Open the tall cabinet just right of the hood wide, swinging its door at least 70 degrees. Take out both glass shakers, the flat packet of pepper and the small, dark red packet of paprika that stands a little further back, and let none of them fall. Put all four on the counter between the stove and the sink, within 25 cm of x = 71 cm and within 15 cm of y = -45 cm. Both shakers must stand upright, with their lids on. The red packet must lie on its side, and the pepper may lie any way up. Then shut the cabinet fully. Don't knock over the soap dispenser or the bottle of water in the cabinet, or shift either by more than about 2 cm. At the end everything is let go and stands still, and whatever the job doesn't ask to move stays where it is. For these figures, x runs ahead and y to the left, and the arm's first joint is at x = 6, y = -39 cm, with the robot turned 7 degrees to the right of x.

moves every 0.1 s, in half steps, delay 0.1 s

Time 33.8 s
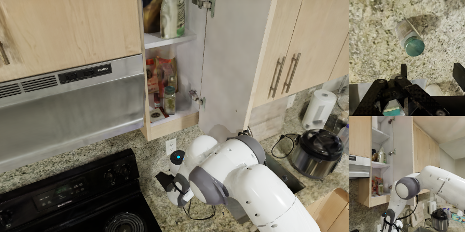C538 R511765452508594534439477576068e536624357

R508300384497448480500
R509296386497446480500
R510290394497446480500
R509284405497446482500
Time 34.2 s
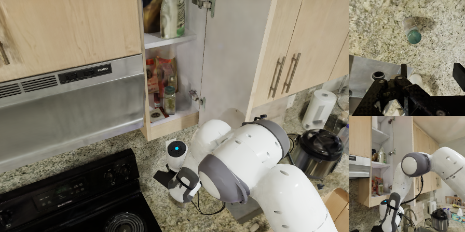C538 R510738439508593536420485558068e542599343

R510278424500446483500
R511274438501446487500
R513270459504448488500
R514270474505450490500
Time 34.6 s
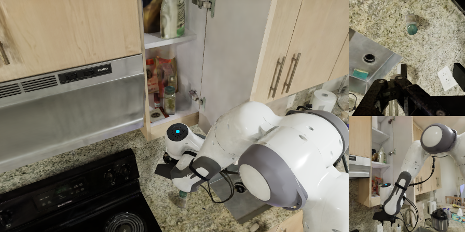C538 R509707430506592538407492535068e558581327

R512270487507452491500
R509272497508454493500
R505274502508454493500
R502272510508456493500
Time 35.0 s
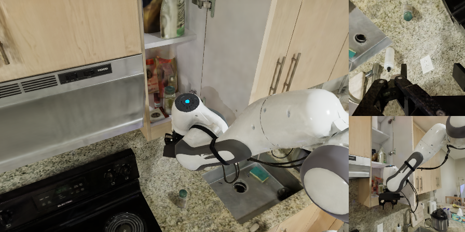C538 R511671428499591541400495509068e578572314

R495274517508456493500
R492276524508456493500
R483306545508462493500
R476332567506466493500
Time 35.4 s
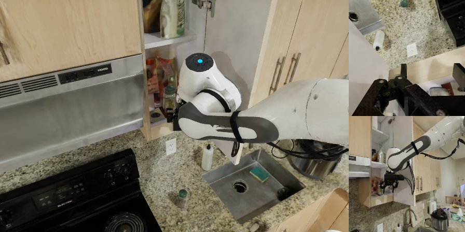C538 R510643429492590542401497489068e587571308

R463376595506474493500
R450408619504478492500
R441440635504484492500
R436458643505488490500
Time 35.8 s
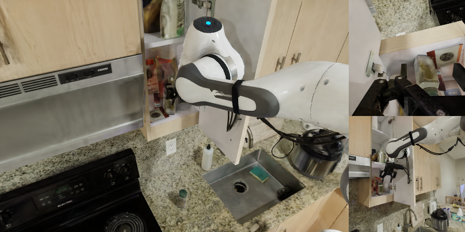C538 R507625437485590541404495474068e583571311

R443470628505492490500
R453474609505496490500
R470476579505498492500
R485476557505500492500
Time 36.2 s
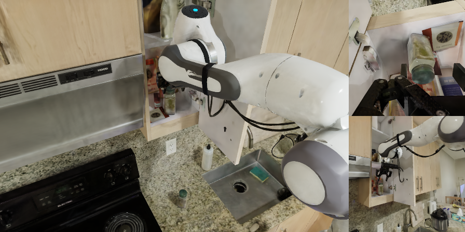C538 R499623451484591540405497469068e569575321

R495478538506500493500
R502478527505500496500
R505480524
R505482524
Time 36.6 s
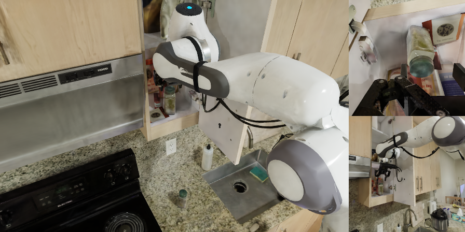C538 R498622453485590540405499468068e565576323

R503486520
R499492515
R496496508
R497500503
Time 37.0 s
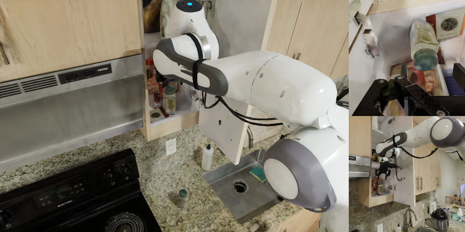C538 R498620456486590542405500469068e564577324

hold
hold
hold
hold
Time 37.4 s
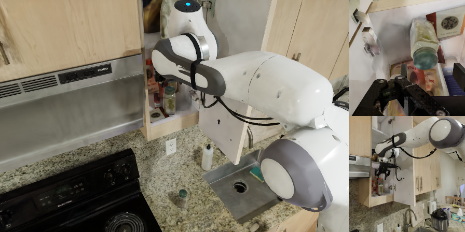C538 R498620457487590542405500469068e564577325

hold
R499498496
R499498496
R499498496
R500500496
R496514501
R495528508
R493544515
R490560525
R488562530
R487560533
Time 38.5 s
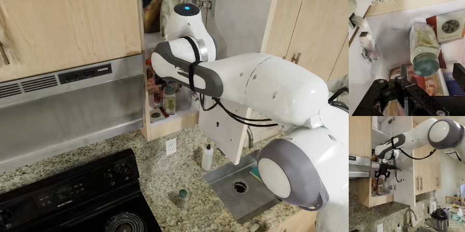C538 R498625457487591540405500469068e563578326

R489544528
R491528522
R495512515
R495504510
